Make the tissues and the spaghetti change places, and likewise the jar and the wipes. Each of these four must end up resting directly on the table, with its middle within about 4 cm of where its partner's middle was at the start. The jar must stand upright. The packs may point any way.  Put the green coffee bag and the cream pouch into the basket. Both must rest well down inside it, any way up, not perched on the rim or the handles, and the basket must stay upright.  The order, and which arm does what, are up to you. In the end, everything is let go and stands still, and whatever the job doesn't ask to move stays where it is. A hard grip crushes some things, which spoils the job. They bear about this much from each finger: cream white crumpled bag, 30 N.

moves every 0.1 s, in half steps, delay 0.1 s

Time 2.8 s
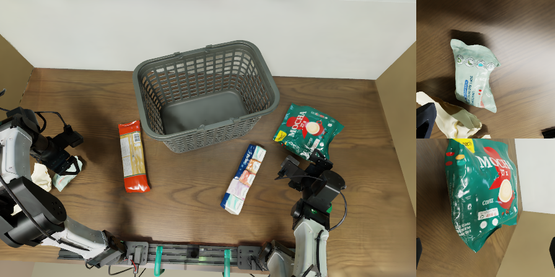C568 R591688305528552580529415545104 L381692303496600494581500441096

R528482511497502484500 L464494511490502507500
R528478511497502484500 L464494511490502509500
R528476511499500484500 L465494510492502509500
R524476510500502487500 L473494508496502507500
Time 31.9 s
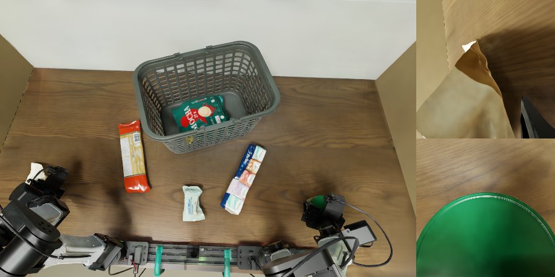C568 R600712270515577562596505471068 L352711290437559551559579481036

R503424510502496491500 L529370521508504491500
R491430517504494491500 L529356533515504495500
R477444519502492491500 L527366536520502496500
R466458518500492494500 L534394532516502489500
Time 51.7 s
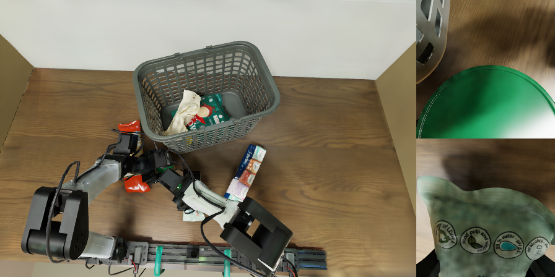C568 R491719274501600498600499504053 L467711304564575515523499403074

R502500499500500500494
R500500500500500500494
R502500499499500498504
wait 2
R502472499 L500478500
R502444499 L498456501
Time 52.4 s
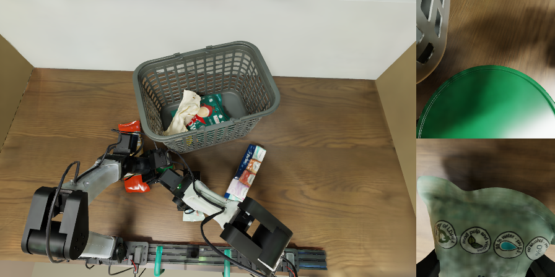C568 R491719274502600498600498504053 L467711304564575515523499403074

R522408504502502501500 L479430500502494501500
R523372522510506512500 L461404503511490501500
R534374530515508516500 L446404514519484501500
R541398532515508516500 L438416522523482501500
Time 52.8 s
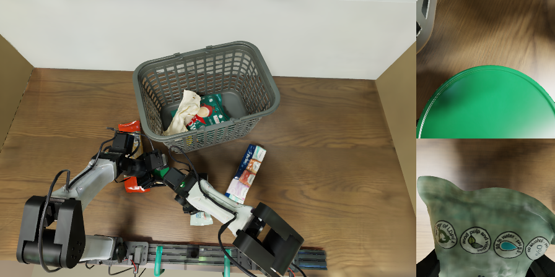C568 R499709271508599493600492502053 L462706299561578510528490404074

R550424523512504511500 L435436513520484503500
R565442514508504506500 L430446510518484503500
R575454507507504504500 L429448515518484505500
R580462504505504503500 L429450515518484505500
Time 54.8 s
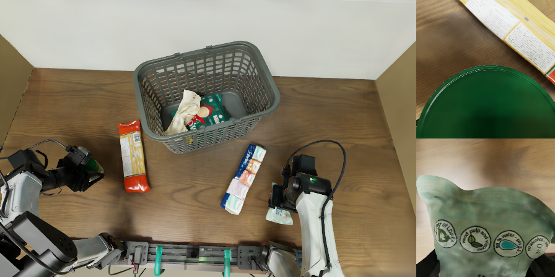C568 R568699271499600498597500476053 L401698300534582545584495446074

R585514498502494499500 L420476517520480503500
R584512501502494499500 L422476517520480503500
R587508504503494497500 L421480515519480501500
R592504508505496496500 L421482515521480500500
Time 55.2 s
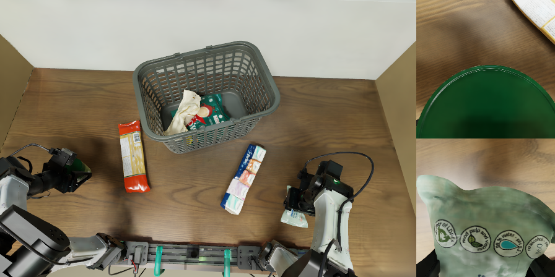C568 R579703269497600495596502473053 L390699300528581551590496456074

R596498516507496494500 L423484514520480498500
R594506516508498491500 L431494514518482499500
R586514516508498491500 L442502515519484501500
R577514513507498494500 L455504515516488499500
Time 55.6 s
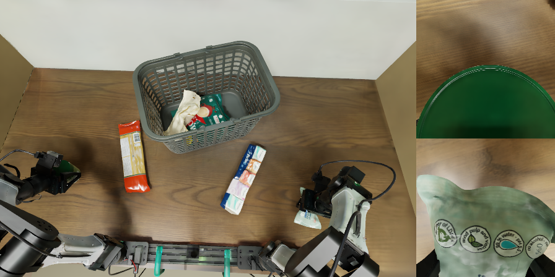C568 R592707269496600496596503471053 L378703300523579557594497466074

R564508512505498494500 L468500511514490498500
R548508513506496492500 L482500509512494499500
R534510517506496492500 L488498510513496500500
R525510514504498493500 L496500507512498499500
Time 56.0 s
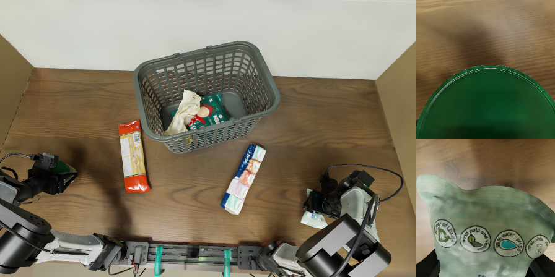C568 R599712269497600497596502472053 L373707301519578560596499471074

R516512506 L503502503510500497500
R511512503 L506504500509500495500
R508514500 L507502502510500497500
R508516500 L507500502510500497500
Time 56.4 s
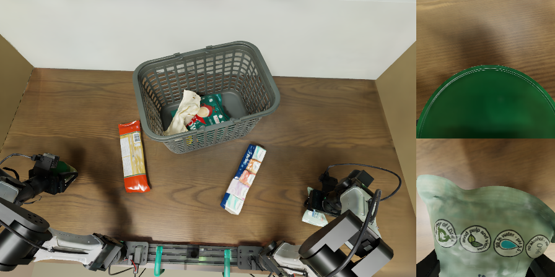C568 R600715270498600498596502472053 L372710301519578560596499471074

R508516500 L507500502510500497500
R508510500 L505496503510500497500
R508504498 L504492501508500498500
R508500500 L506490500508500498500
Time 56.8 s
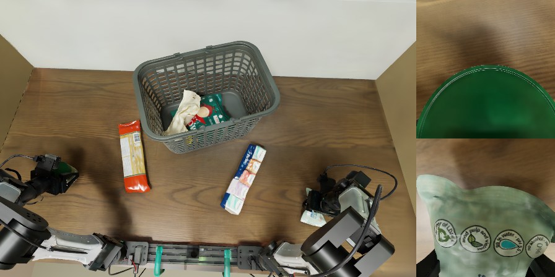C568 R600717270498600498596502472053 L372711301519577560596499471074

R508498500 L506490500508500498500
R509498502 L506490500508500498500
R509498502 L506490500508500498500
R509498502 L504490501506500498500
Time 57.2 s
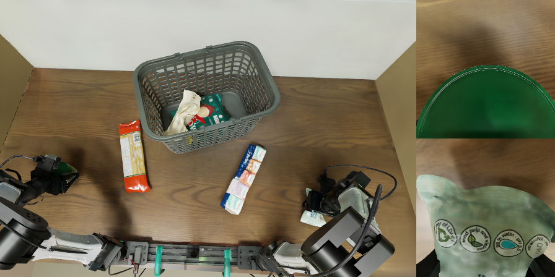C568 R600717270498600498596502472053 L373711301520576561596499471074

R506498500 L502490501
R504498501 L501490502
R504498501 L499490502
R504498501 L498492501
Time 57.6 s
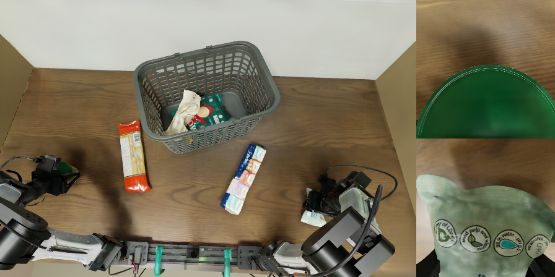C568 R600717270498600498596501472053 L373711301521576562596498471074

R502498501 L496492501
R502498501 L496492501
R503498503 L496492501
R503498503 L496492501
R502498501 L498494501
R502498501
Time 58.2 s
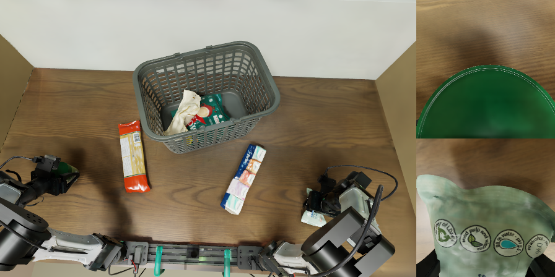C568 R601717270498600498596501472053 L373710301520575563596499471074

R502498501
hold
R503498503
R503498503
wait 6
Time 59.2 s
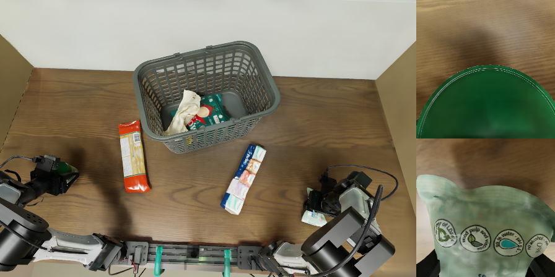C568 R601717270498600498596501472053 L373710301520575563596499471074

hold
hold
R498500501500500500540 L500500500500500500530
R500500500500500500540 L499498502500500500530
R499466498500500500524 L493474477500500500517
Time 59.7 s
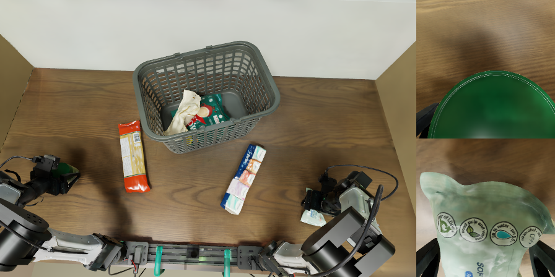C568 R601717270499600498596501472091 L373710301520575563596499471103

R498434499 L486450454
R491400505505500496500 L470418434
R489378512510502493500 L454396430506504513500
R466402520518504489511 L484412461501502516500
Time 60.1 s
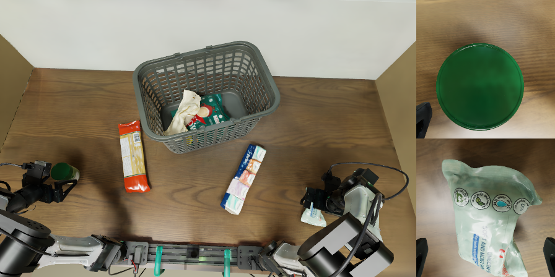C568 R600704270497600497596502472094 L372699290522575562597492476103

R445436526521506487511 L519438492497500518500
R419466524519508492505 L554470520488494508500
R404488514516512497500 L577502527482488497500
R401496510517514501500 L582524530476480490500
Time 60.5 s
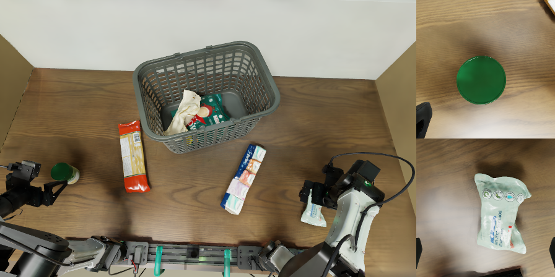C568 R594695275507599508596495473104 L376688291514575564597503475103

R405496509517516501500 L579526527476474488500
R410492514520516498500 L574522526474472489500
R412492511518518499500 L572520525474468491500
R413494509518520499500 L568522526475468493500
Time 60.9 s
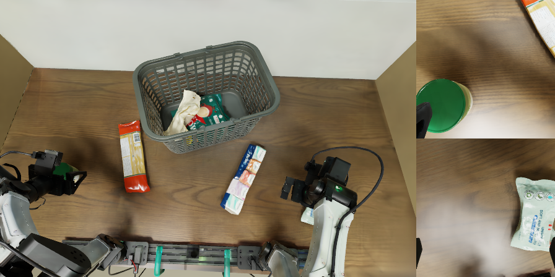C568 R577691279510598520596496471104 L392688298512580559598499482103

R419496507518522499500 L567522524475466493500
R424498505516522497500 L563524523476464495500
R429498506516524497500 L561524524476462497500
R431498506517524495500 L557524525477462499500
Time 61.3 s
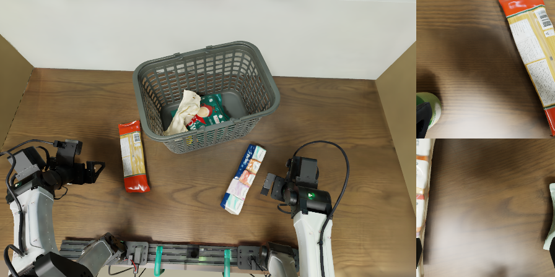C568 R563688283512595530595498469104 L406687304509584554599496490103

R433498505519524494500 L554522528478462502500
R437498506519526492500 L552520528478462504500
R442498507521528492500 L550514535481460508500
R449496511521526492500 L540510538484462509500
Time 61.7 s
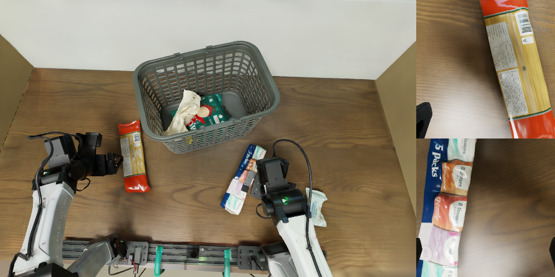C568 R550687285515591537594498467104 L418689308505588548600494500103

R458492512519526494500 L532506539486464510500
R469488515519524494500 L522504533488466510500
R483484513518520497500 L505504526492474509500
R487484512516516497500 L502504522495478510500
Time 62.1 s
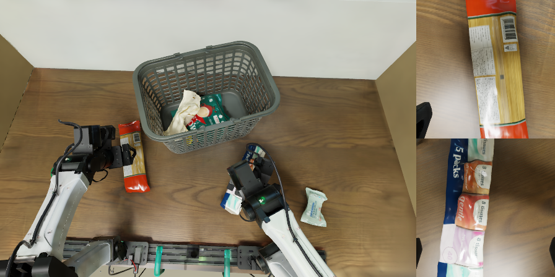C568 R541687287522588542592496460104 L427689312500591542599494513103

R485484513516512497500 L504504522493482510500
R481486512514508498500 L511504522493486510500
R484488509512508499500 L507504523495488510500
R486486508512508499500 L504504520495488510500
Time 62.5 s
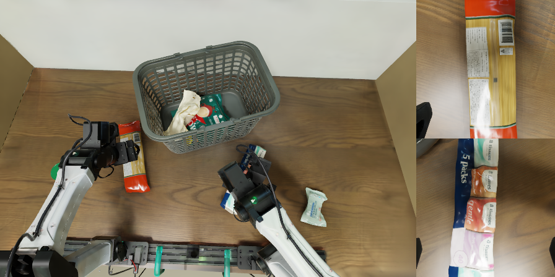C568 R538686288524586545590497457104 L430689314497591541598495518103

R486488508512506499500 L506504519495490512500
R486488508510506499500 L506506519495490512500
R486488508510506499500 L506506519495490512500
R492490507508506498500 L499506517495492510500
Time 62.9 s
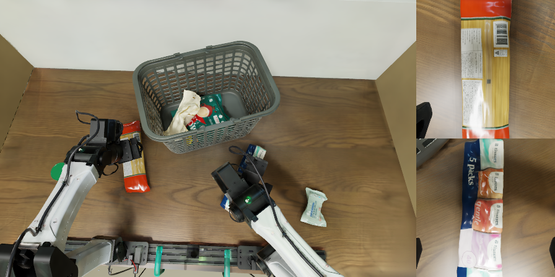C568 R536685289525585547590498456104 L432689315496592540598496520103

R497492505508504498500 L494506516496494509500
R501492502506504498500 L493506512497494511500
R501492502506502498500 L493506512497496511500
R501492502 L493506512497496511500
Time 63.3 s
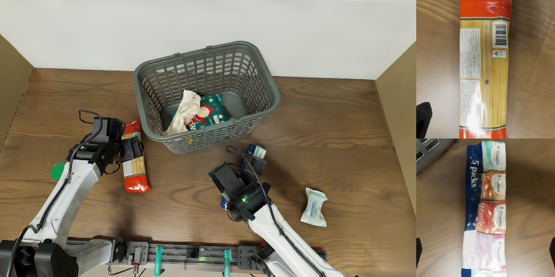C568 R535685289526584548589498455104 L433689315495592539597496522103

R500494500 L493506512496498509500
R500494500 L492504509498498509500
R500496500 L495502506500498506500
L497500503
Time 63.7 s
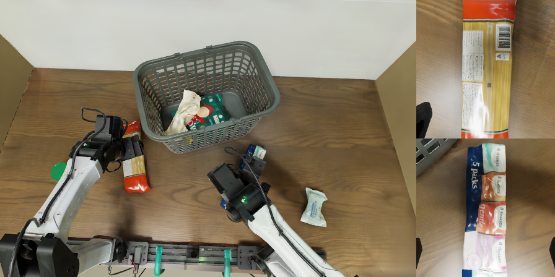C568 R535684290527583549589498455104 L432690317491592538597500523103

hold
hold
hold
hold
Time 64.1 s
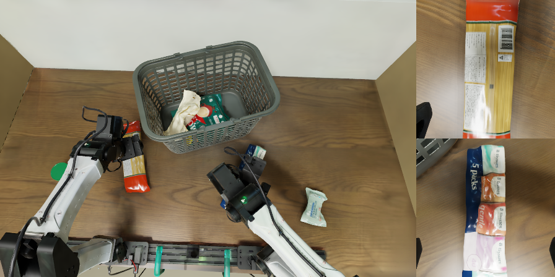C568 R535684290527583550589498454104 L432690317490592538597501524103

R498528501497500503500 L501528502486500496500
R497560503492502507500 L501556502474500491500
R501562498488500503500 L501552498476500490500
R509588487479500500500 L500556494478500488500
R510598493479500500500 L498554501480500487500
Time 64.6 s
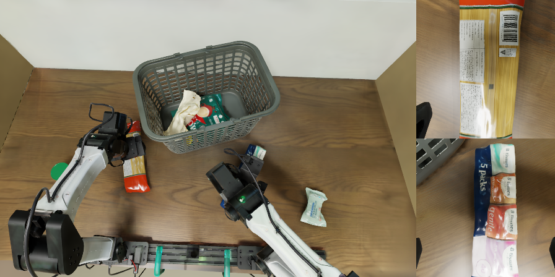C568 R533688292523582552589504454104 L432698317492596526597502524103

R512610490475500501500 L498566501476500488500
R519606492477498499500 L498570501481500491500
R521590494480498497500 L499558502490502493500
R521578494482496497500 L497546505496502493500
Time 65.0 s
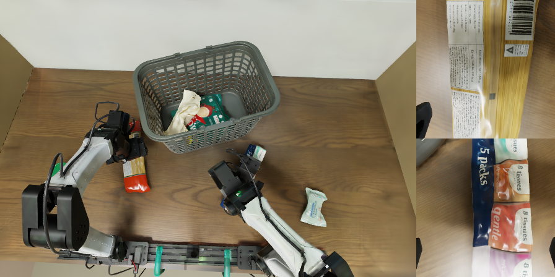C568 R533701295523584549588504452104 L432708318494598516597502525103

R521570492482496497500 L495542497496500495500
R519558486482496497500 L495536491494500495500
R518552484482496497500 L495536485494500495500
R517548487485496498500 L494538481493502496500
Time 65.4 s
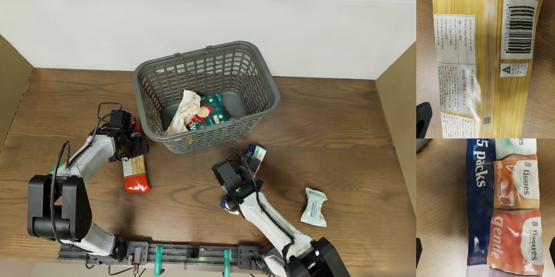C568 R534705297523585548588503453104 L432711321494598518597501525103

R517548487487498498500 L496540478493500496500
R518550484485498498500 L495542474491502496500
R518550484485498498500 L495540474491500496500
R518548484485498498500 L495540474491500496500
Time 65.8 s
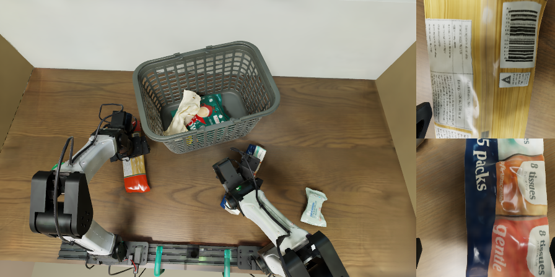C568 R535708299522585548588504452104 L432715322494598518597501525103

R517546480485496498500 L495536474493500496500
R515540479485496498500 L494530473491500496500
R514536477487498498500 L494524473491500496500
R512534478487498498500 L495522474493500496500
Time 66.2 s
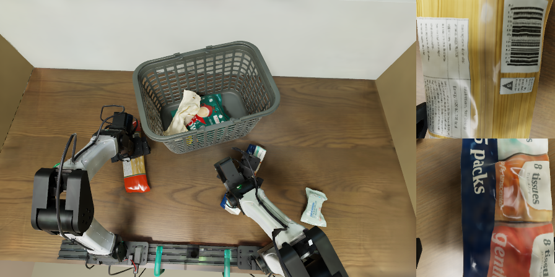C568 R536710299522585547588503453104 L432716322494598518597501524103

R512532478487498498500 L495522474493500496500
R514532477487498498494 L495522474493500496494
R512532478487498498494 L496516480493502496494
R509526483489498499488 L499510490497502497488
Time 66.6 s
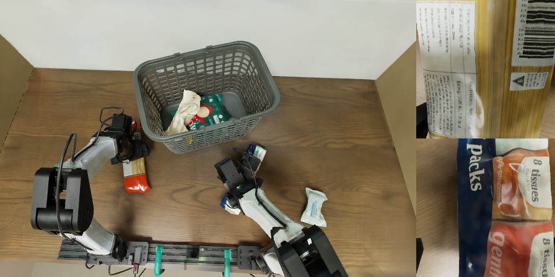C568 R536712298523586546588501453101 L431718320495599516597501525100

R505514488494498500488 L500504494498502499488
R503506495496500501488 L501502496498502501488
R501502498498500501488 L503500497500500500488
R500500500500500500488 L504500499500500500488
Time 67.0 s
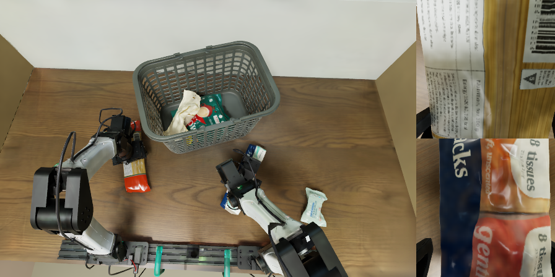C568 R537714296523588543589500454083 L431719319496599515597500525083

R500500500500500500488 L504500499500500500488
R500500500500500500488 L504500499499500498488
R500500500500500500488 L503500497499500498488
R500500500500500500488 L504500499500500500494
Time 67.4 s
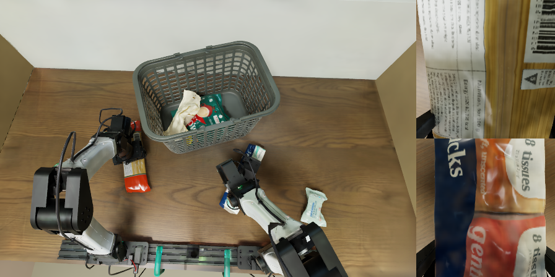C568 R537714296523588543589500454065 L431719319496599515597500525077

R500500500500500500488 L504500499500500500494
R500500500500500500488 L501500498500500500494
R500500500500500500488 L501500498500500500504
R500500500500500500494
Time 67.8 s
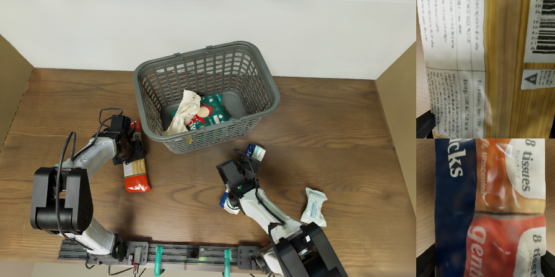C568 R537714296523588543589500454061 L431719319496599515597500525077

R500500500500500500494
R500500500500500500494
R500500500500500500504
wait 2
R500472500 L502486499
R500444500 L502470501
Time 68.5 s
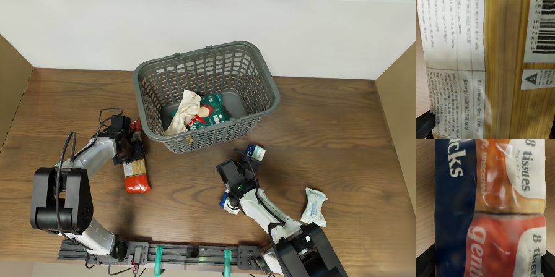C568 R537714296523588542589499454061 L431719319496599515597500525077

R472420498497500505500 L501446502
R440402509500500513500 L499424504
R413404517501500518500 L484412511511500501500
R403416512500500523500 L473404521521500500500
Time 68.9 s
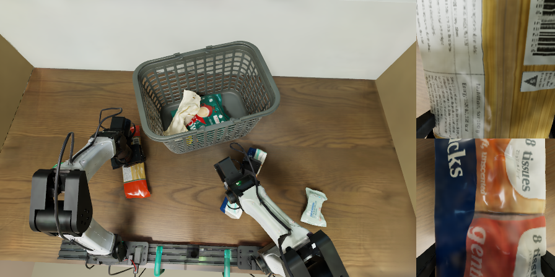C568 R534705292524592532589492456061 L431717311497600503597502524077

R404434501496502522500 L463408523525500501500
R407448494491502519500 L453418516523500501500
R404452491491502517500 L451434502520502503500
R403452489491502519500 L454444491516504504500
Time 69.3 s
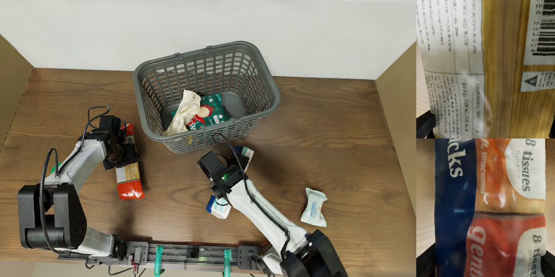C568 R521698290517595524590494458061 L426709311498600510597499526077

R402452485491502519500 L455448482512504505500
R403454483489502520500 L455448482512504505500
R403456481489500520500 L454448484514502504500
R402456479489498520500 L452446485514502504500
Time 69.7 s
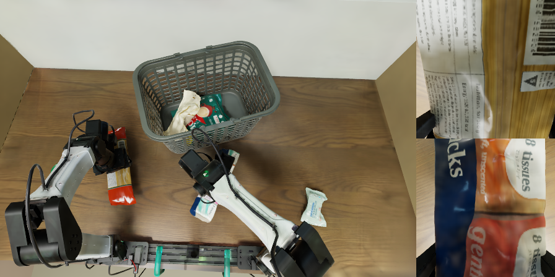C568 R510694287512598517591496459061 L421706305498600509597500525077

R403456474489496520500 L453448482512504505500
R402456472489496520500 L453448482512504505500
R404456470491494519500 L453450481512504505500
R405458467491492519500 L453452481514504504500
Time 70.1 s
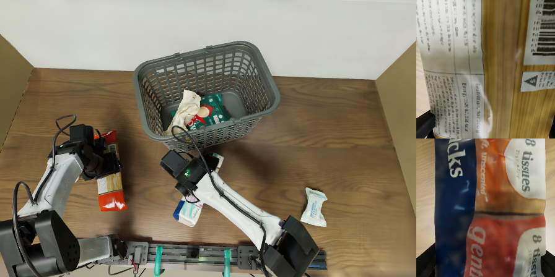C568 R495689282504599509593500463061 L414702299499600509596499526077

R405458467492490521500 L454452478512506505500
R405456467494490521500 L454454478512506505500
R406456469495486520500 L454454478512506505500
R406454469495484520500 L454454478512506507500
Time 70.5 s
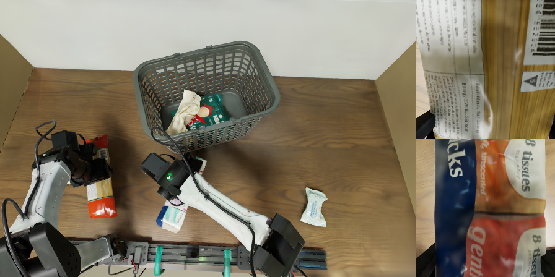C568 R482685278496600505595506470061 L408699294499599510596498527077

R407454473498480521500 L455456476510506507500
R406454478502476520500 L453456476510506507500
R405454488506468521500 L453456476510506505500
R406454498510464520500 L453454476510506507500
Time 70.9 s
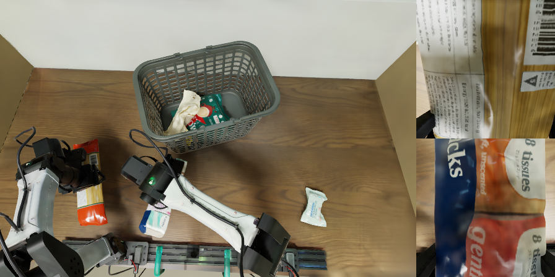C568 R468681275487599504597514479061 L402697287500600510596497527077

R410458514513460517500 L452452479512506507500
R413460523519456515500 L451448481513506509500
R421470536522456512500 L449446482514506511500
R428478544526456509500 L448444486514508513500
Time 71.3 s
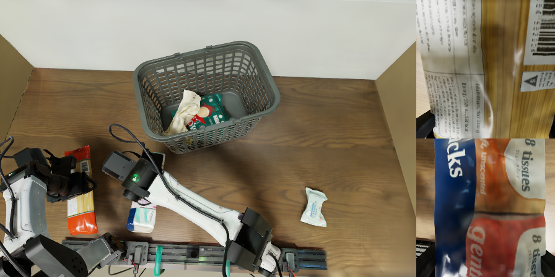C568 R456678280480598507598521498061 L397696280502600509596495527077

R433486557529460506500 L456446500516508512500
R441494567533464505500 L464448513517508514500
R447502574534468503500 L473450521517506514500
R455506580534472501500 L473450522515502514500
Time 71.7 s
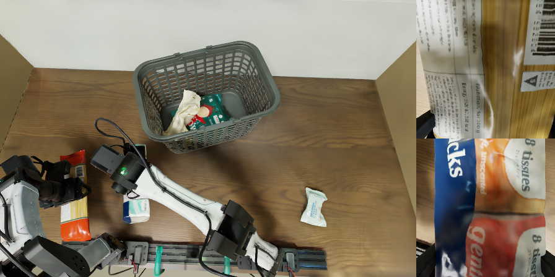C568 R446682287476596513596521520061 L395695278503600509597495525077

R460512583535476498500 L475450522514500513500
R463516582535478498500 L473450522515500514500
R464520575534480496500 L476460517514500513500
R463522571534482496500 L484476511509500508500
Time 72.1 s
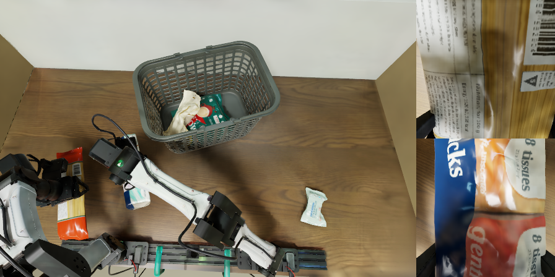C568 R441688297476595521593517532061 L393691279500599513597497524077

R462524569534482494500 L493490504
R463528567534484494500 L497496503
R465530566532486495500
R467532564529488493500
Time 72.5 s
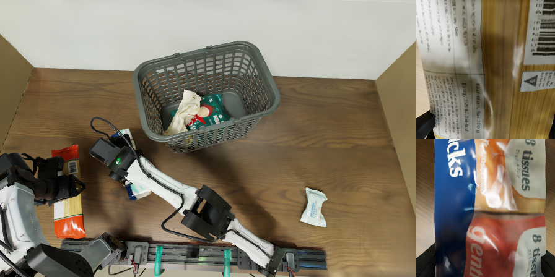C568 R435699306476592530590509542061 L392689280497599515597499524077

R477510550524492497500
R482506547520494498500
R484500544519496501500
R484506544517498501500
